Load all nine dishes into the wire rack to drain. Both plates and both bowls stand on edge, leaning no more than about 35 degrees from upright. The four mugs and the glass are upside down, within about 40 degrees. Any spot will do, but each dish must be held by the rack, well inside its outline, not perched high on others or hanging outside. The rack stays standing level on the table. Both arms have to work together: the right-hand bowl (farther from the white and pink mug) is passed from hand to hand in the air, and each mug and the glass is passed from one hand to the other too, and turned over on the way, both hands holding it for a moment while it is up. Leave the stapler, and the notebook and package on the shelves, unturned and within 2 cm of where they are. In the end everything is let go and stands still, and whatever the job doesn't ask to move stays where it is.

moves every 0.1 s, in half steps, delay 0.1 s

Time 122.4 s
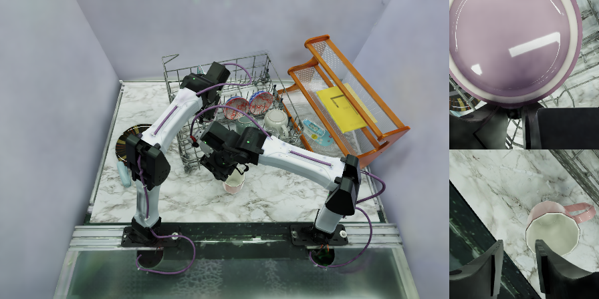C560 R499692333458589520550504587036 L484688389494587549593523470014

R564562474489494464500 L494470516517496499490
R562562475489494464500 L492468512514496499490
R559556475489494467500 L494470510514496499490
R550542477491496471500 L495472506511496499490
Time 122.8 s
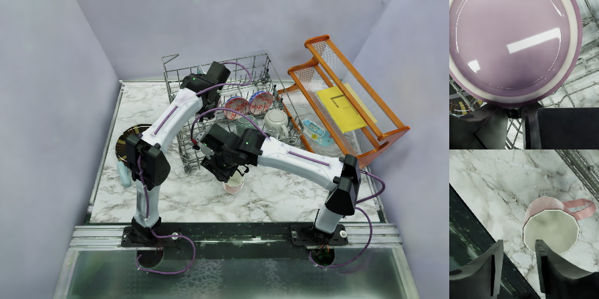C560 R501695332463591519549502587036 L484687390494585552593524472014

R537524482492498479500 L495476503510498498490
R525510487495498488500 L497486500
R517502493495500493500
R508500497 L503506500
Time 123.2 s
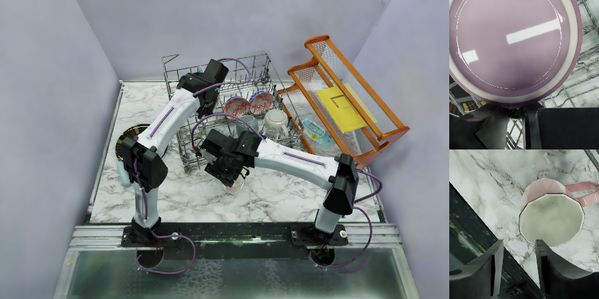C560 R506699330472595515547500588036 L483683391494582556593525474014

L503512500
L503512500
R496498502 L503512500
R496498502 L503510500
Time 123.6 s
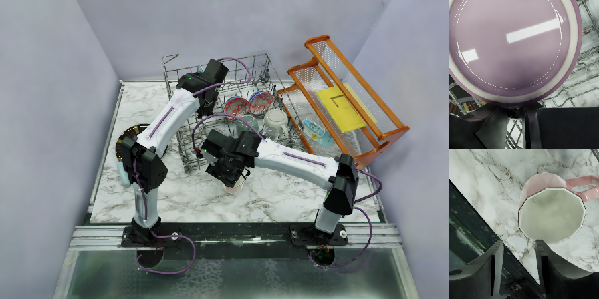C560 R507699329474595514547500588036 L483683391494582557593525474014

R496498502 L503508500
R496498499 L503508500
R496496499 L503508500
R496498499 L503508500
R496498502 L503508500
R496496502 L503508500
R496496502 L501506501
R496498502 L501506501
R496498502 L501504501
R496498502
R497498500
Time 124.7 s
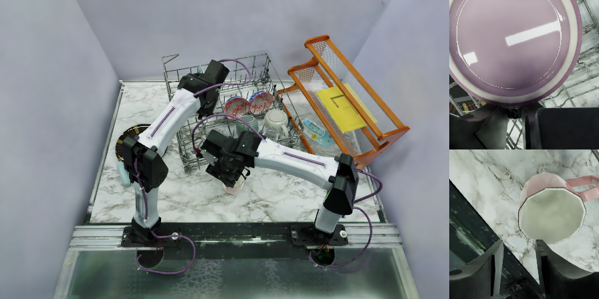C560 R507699329474595514547500588036 L483684391493583556593525474014

hold
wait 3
R495508503501504501500 L500516503496500499490
R489518506502508504500 L500534506492498501490
R486536506502510504500 L498554506489498501490
